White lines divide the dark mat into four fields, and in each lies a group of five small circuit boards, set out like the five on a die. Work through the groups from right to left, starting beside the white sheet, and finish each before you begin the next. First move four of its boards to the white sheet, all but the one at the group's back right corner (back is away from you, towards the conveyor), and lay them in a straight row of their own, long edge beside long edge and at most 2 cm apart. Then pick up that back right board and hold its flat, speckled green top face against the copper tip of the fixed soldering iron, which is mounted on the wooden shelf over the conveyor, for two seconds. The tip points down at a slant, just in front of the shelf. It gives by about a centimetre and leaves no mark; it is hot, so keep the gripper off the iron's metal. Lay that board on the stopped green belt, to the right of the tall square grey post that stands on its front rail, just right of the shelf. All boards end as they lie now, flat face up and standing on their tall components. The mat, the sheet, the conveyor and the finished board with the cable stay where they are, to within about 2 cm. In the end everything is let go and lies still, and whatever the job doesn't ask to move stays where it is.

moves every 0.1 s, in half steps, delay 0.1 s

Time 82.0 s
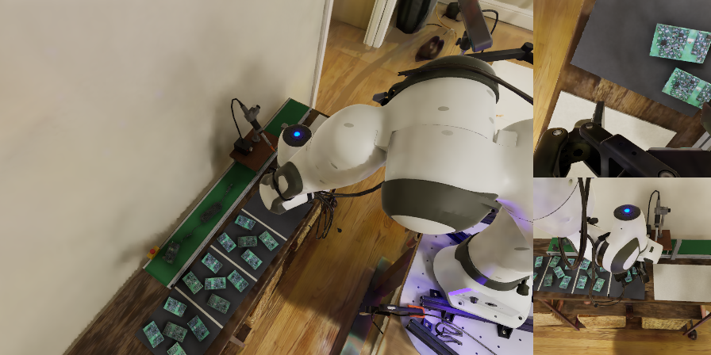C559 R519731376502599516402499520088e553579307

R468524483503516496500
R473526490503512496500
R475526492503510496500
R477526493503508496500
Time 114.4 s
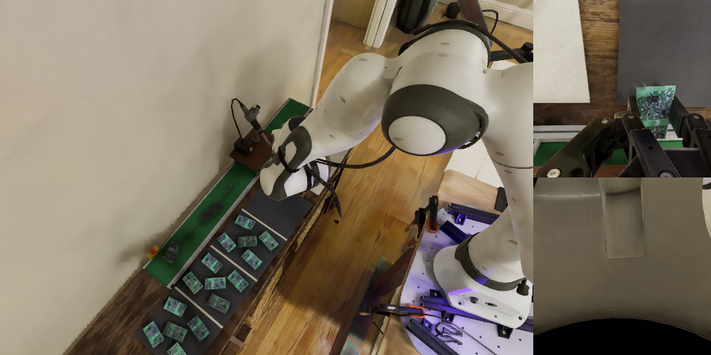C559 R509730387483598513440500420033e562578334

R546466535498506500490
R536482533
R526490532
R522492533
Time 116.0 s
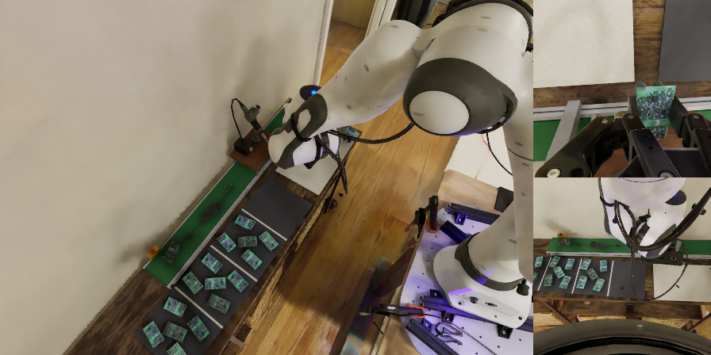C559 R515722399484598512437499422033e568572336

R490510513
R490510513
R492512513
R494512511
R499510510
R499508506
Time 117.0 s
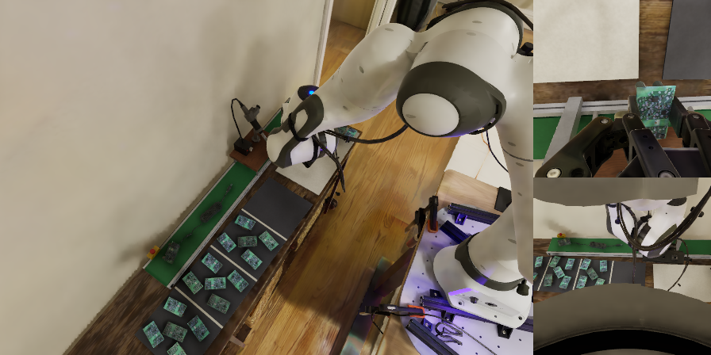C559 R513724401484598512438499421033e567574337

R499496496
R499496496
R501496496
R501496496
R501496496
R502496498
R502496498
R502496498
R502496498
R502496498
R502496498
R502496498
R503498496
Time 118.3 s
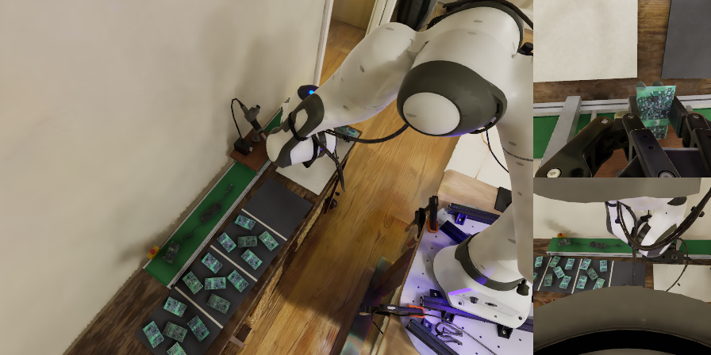C559 R513723401483598512438499421033e567574337

R503498496
R505500497
R505500497
R500492500
R496486501
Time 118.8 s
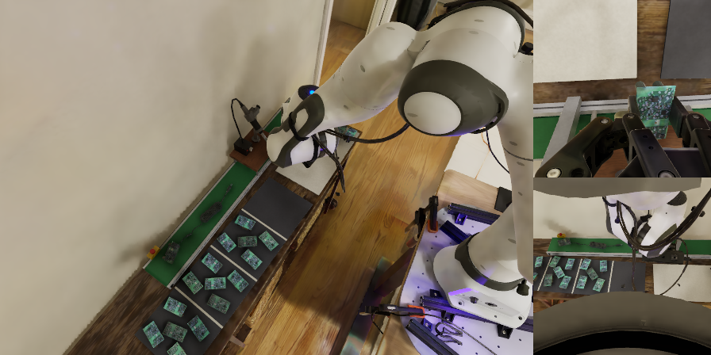C559 R514723400483598512438499421033e567573337

R491480505
R491480505
R493482503
R495484503
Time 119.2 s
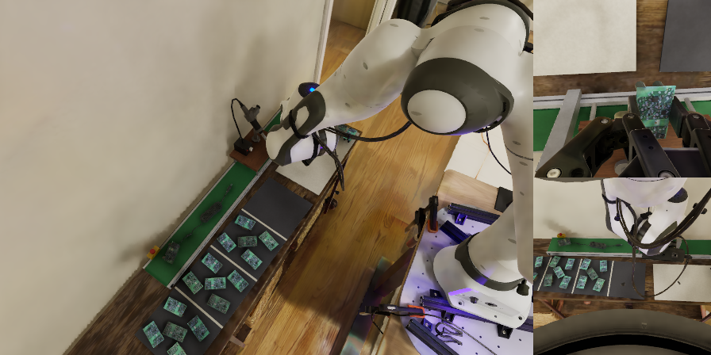C559 R512721401482598513438499421033e568572337

R498488502
R498490502
R498490502
R498492502
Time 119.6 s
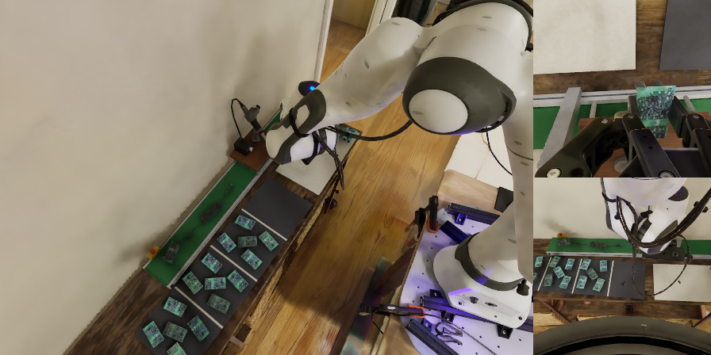C559 R512720401482598512438499421033e568572336

R496492501
R494494501
R494498501
R496500501
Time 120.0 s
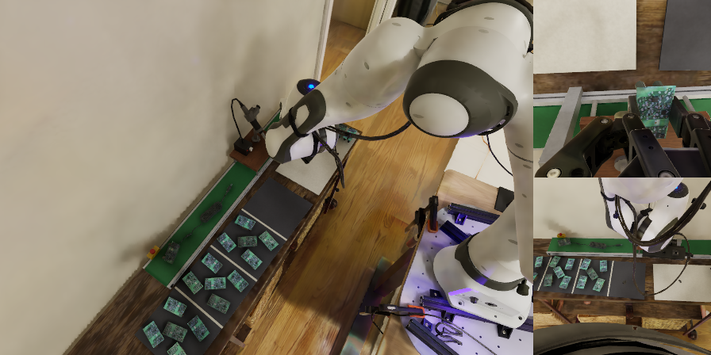C559 R512719401483598512438499421033e568571335

R496502501
R496500501
R496500501
R495500503
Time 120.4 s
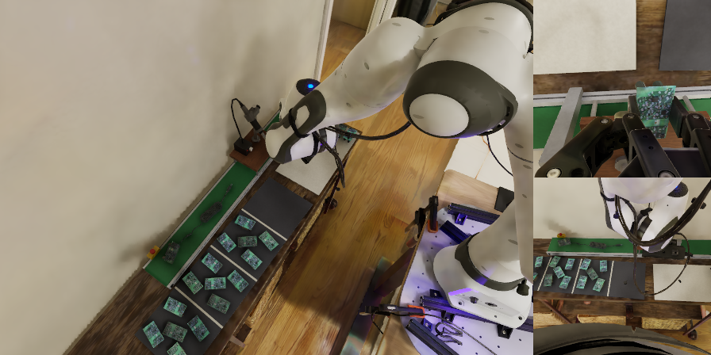C559 R512719401484598512438499421033e568571335

R495500503
R495500503
R495502503
R498502502
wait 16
R511512493
R524524487
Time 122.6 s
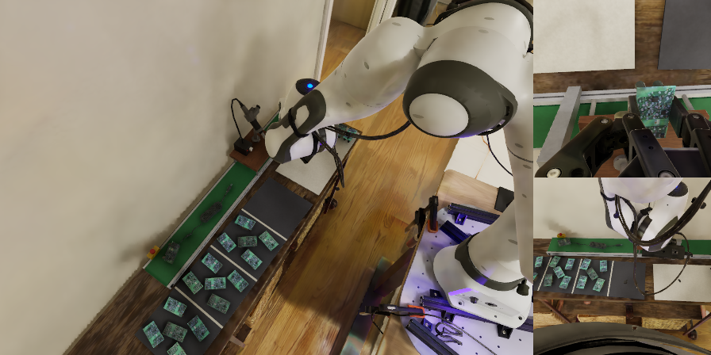C559 R512719401483598512438499421033e568571335

R549528497
R571526510
R589516531500500498490
R599508542
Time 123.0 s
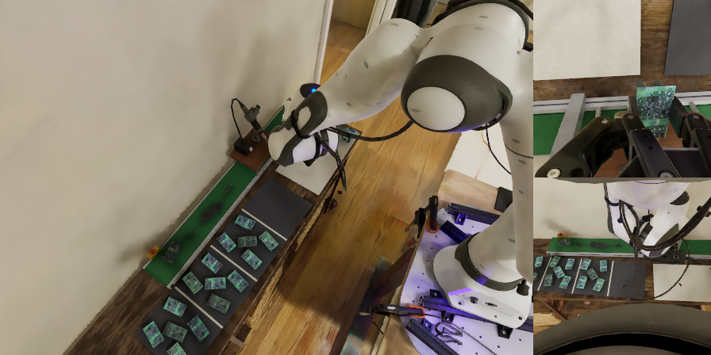C559 R515722403483598513437499422033e569573339

R600504547498502498490
R575502525
R565500527
R560498531498500498490
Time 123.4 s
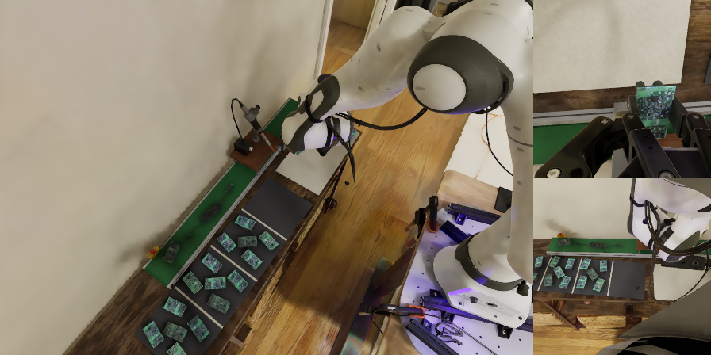C559 R527723412483598514436500423033e574573345

R563496543498502498490
R550498533
R544498547
R540500558496500499490
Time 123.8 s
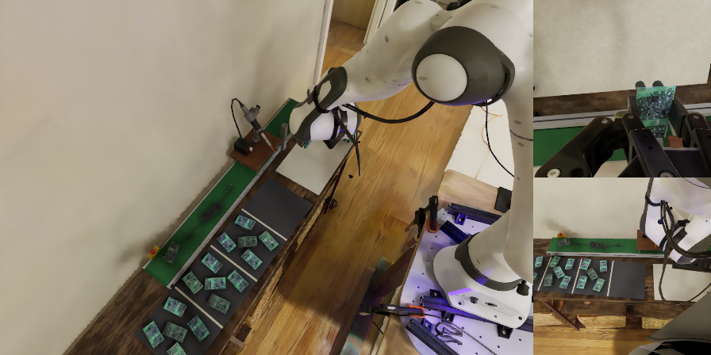C559 R534722420484597516434501425033e578573348

R538502572
R533506555494500497490
R526512562494500497490
R517514567495500495490
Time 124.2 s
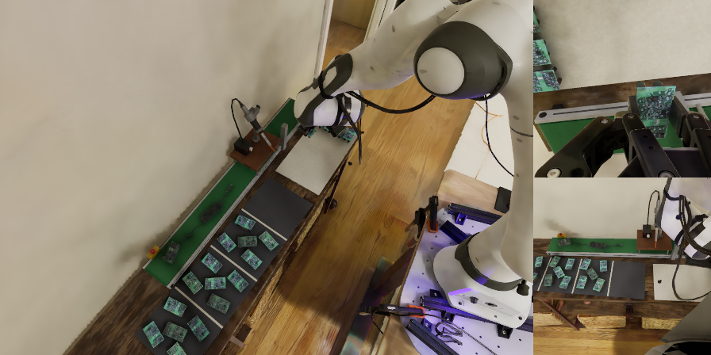C559 R538720430483597516432500427033e580574352

R513514579497498495490
R512514560
R507516566497500495490
R502516571495502495490
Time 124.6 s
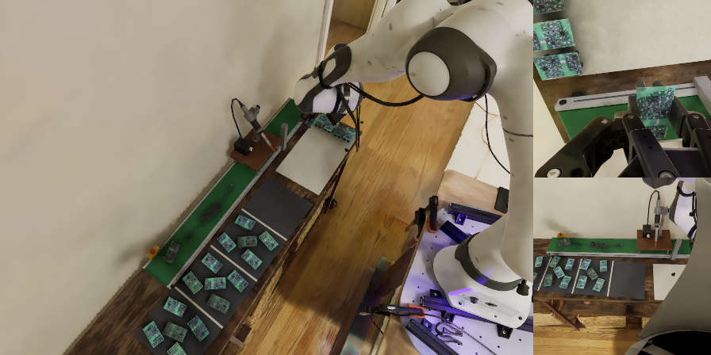C559 R539720442483597516431500427033e580579355

R498514583494504497490
R501514565496502497490
R498516568497502495490
R494516572497502495490
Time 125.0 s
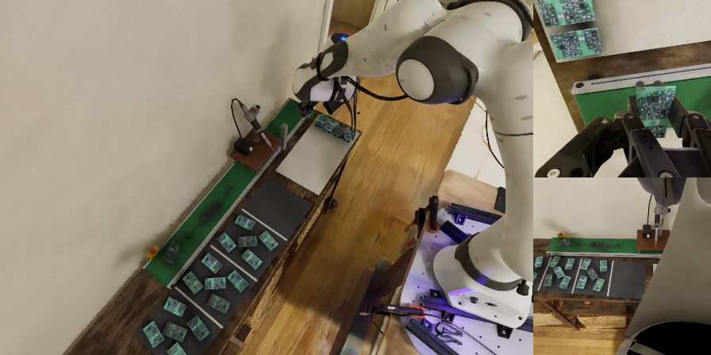C559 R538720453483597516430500429033e579585359

R488516583495504495490
R488514569497502495490
R490522573497502495490
R489528577
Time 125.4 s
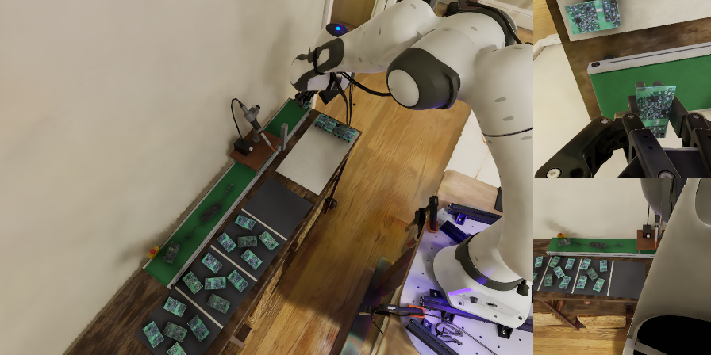C559 R535719463483597516429499430033e579591362

R487532581497502495490
R491528563
R493542548
R496552532
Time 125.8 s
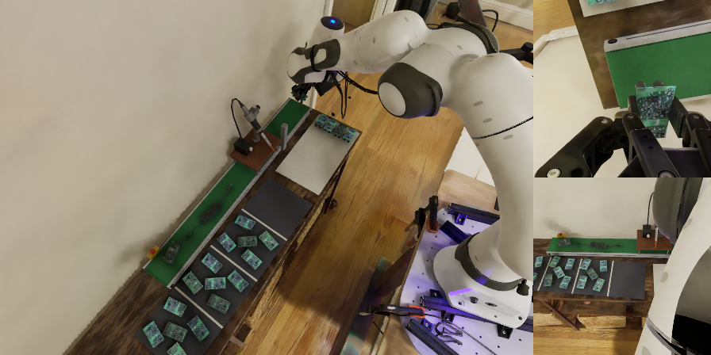C559 R534721473483597516427499431033e579601366

R497552520497498495490
R498550512497498495490
R499544504497498495490
R502536500497498495490
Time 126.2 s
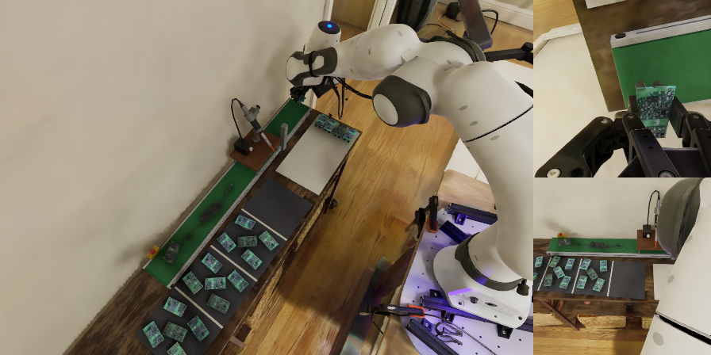C559 R533728477483597516427499432033e580610368

R503530496497498495490
R503526496497498495490
R503522494497498495490
R503520494497498495490
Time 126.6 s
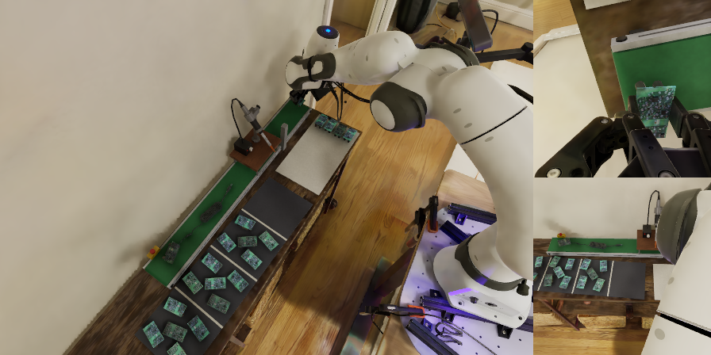C559 R533731477484597516427499431033e580613369

R505520495497498495490
R505520493497498495490
R508520489497498495490
R507518491
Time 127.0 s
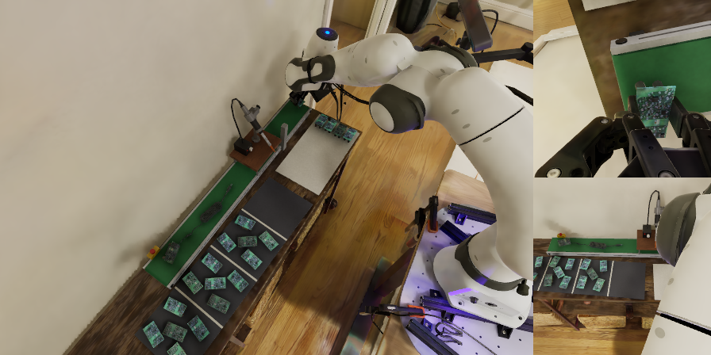C559 R533733477484597516427499431033e580615369

R505514493
R505512493
R505510495
R505510495
R505510495
R505508495
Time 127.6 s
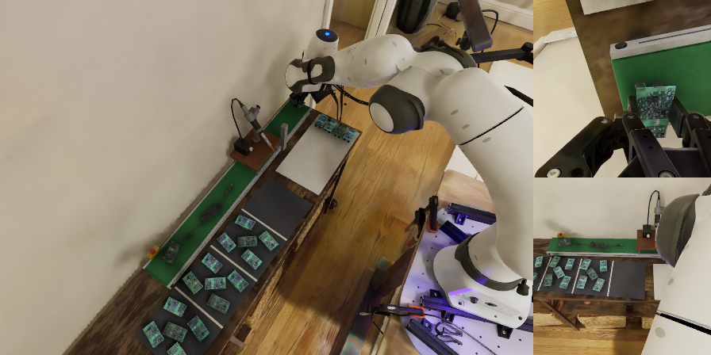C559 R533734476484597516427499431033e580615369

R503506496
hold
hold
hold
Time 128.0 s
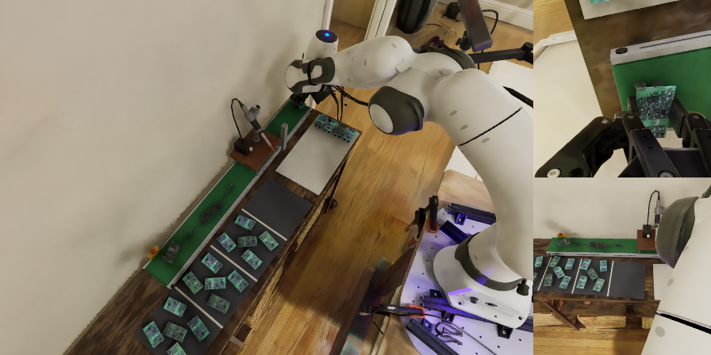C559 R534735476485598515428499431033e580616369

hold
hold
hold
hold
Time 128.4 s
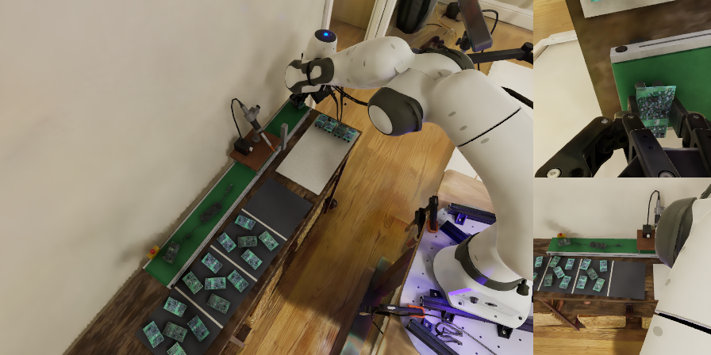C559 R533735476485598515428500431033e579616369

hold
hold
R502500498500500500514
R500500498500500500514
R500500498500500500514
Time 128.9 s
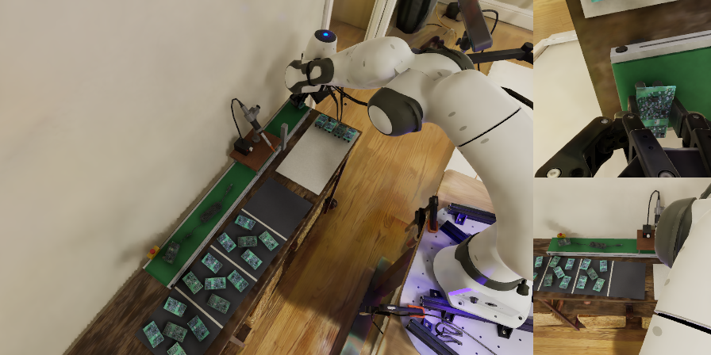C559 R533735476486598515428500431036e579616369

R500500498500500500508
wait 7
R503480494
R506460489
R510438471
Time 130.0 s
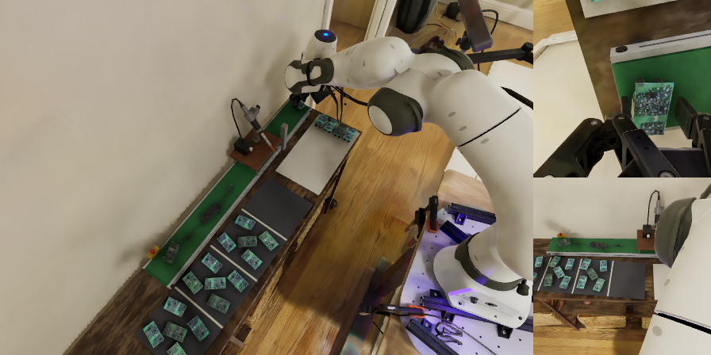C559 R533734476486598515428500431047e579615368

R515420452
R523430422
R528446399
R533464381
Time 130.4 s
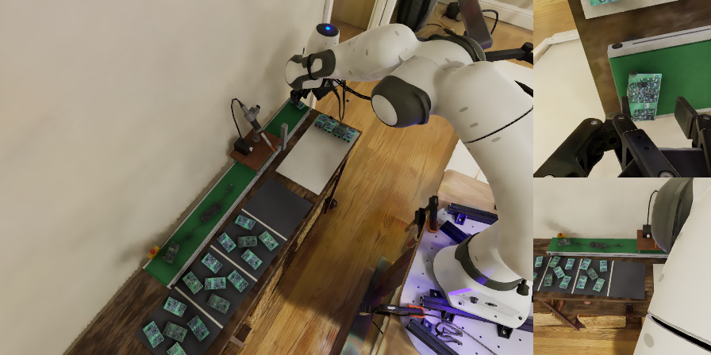C559 R534727473486598516427501431047e578606366

R526478403
R524486400
R520488400
R519490392497498504500
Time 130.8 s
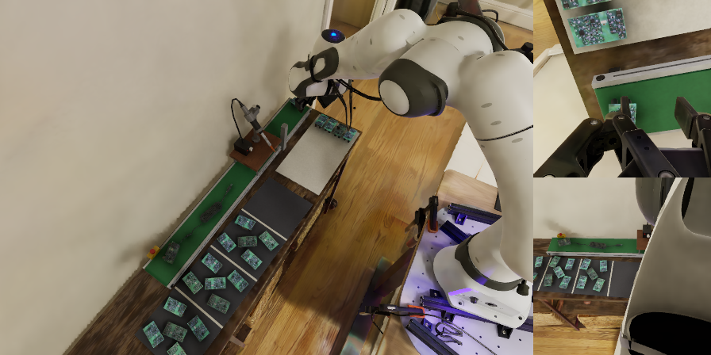C559 R538725460488598515427502432047e576593361

R513488411
R505486406497498504512
R500484403499496504512
R497486393499496504511
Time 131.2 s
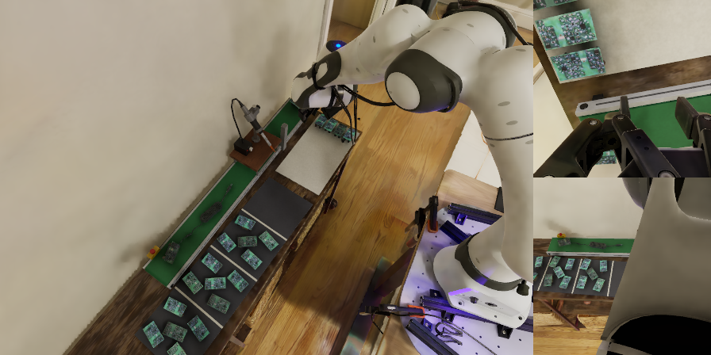C559 R540726448488598514426501433053e576587358

R497486411
R493484408
R487484407
R482484398
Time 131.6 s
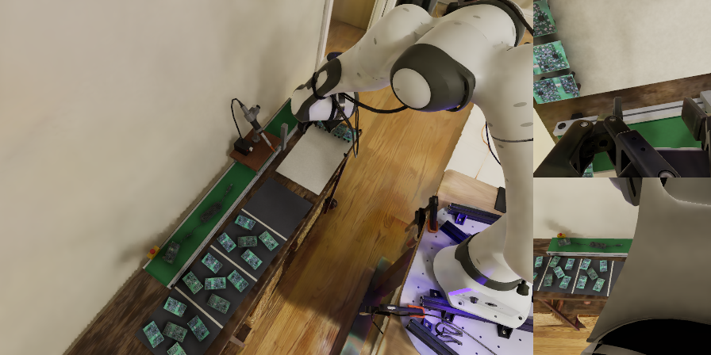C559 R539727436488598514426501433059e575582354

R484484415
R480484414
R476484412
R469486405
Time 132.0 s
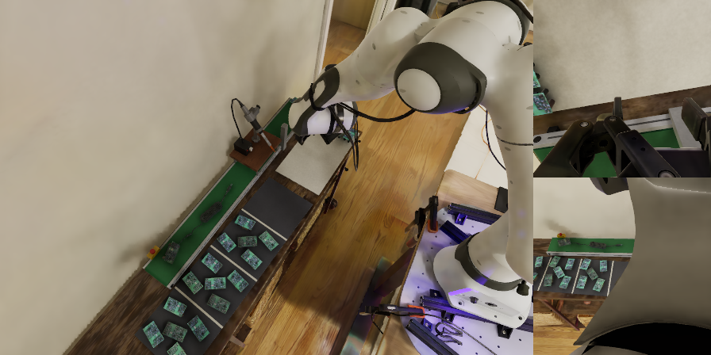C559 R537727425488598514427501432059e573578349

R475484422
R471484419
R467484417
R460486410500504502500
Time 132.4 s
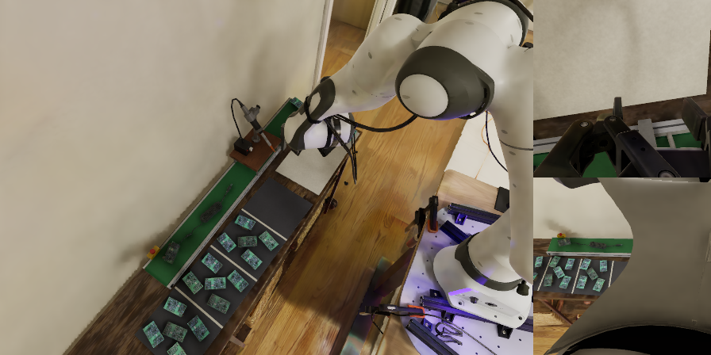C559 R532728414488598514428501431059e571576345

R468484425
R462484424
R462484426
R459486421
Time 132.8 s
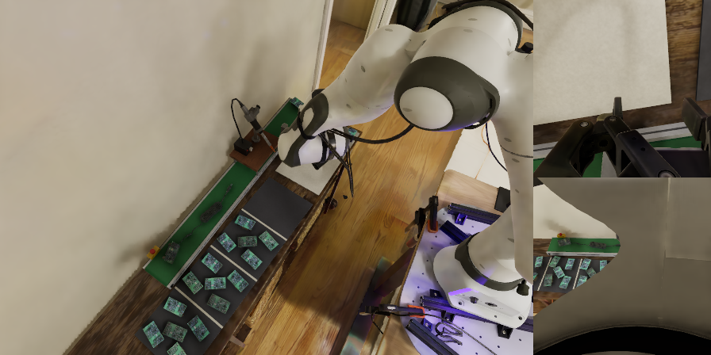C559 R526729402488598513427500432059e568575340

R469484437
R467486435
R463486432
R456486425
